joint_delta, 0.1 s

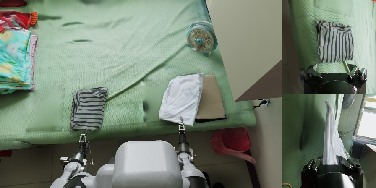R joints -83 70 17 75 -75 -17 30, 429 -304 67, 98 -7 -17, 18 20 96, 37. L joints 116 -45 -32 -123 -130 -18 -12, 302 323 150, 74 -2 -67, 67 -3 74, 87. Camera 24 -25 1504, 38 0 -92, -3 -100 -1

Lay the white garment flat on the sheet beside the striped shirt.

R496498501507500499497463 L500500500500500500500499
